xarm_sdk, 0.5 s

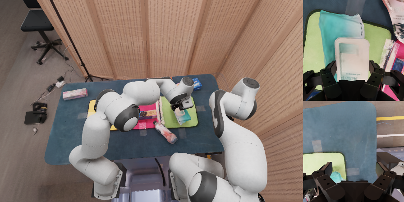R 294 -443 309, -1 0 -100, -100 -3 1, 85. L 438 -223 124, 0 2 -100, -33 94 2, 64. Camera -122 -37 1183, 50 1 -86, 3 -100 0
right.set_servo_cartesian([294.3, -443.4, 309.2, 179.5, -0.1, -88.6])
right.set_gripper_position(850)
left.set_servo_cartesian([438.3, -222.6, 124.0, 179.0, 0.3, -160.6])
left.set_gripper_position(636)

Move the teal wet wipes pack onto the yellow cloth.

right.set_servo_cartesian([294.5, -443.5, 309.3, 179.5, -0.1, -88.5])
left.set_servo_cartesian([422.9, -160.7, 175.4, 179.9, 0.0, -163.7])
left.set_gripper_position(237)
